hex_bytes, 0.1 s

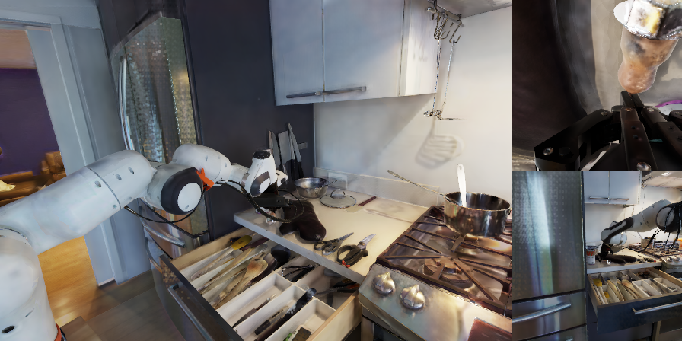R 44 485 1098, 11 89 44, -98 1 21, 3. Camera 506, -2 25 97, 100 8 0

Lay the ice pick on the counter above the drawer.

800800800800800800FFD
